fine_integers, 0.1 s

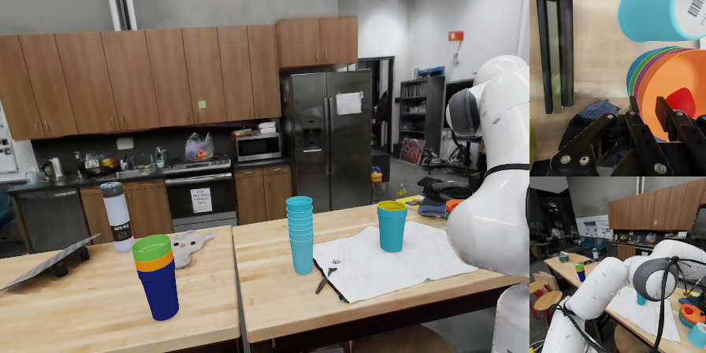R 475 -508 102, 1 25 -97, 0 97 25, 27. Camera -215 454 491, 94 -24 -24, -27 -96 -9
47500,-50792,10197,26,31089,3913,2707

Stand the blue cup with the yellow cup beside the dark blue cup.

47551,-48245,13218,29,31130,3822,2633
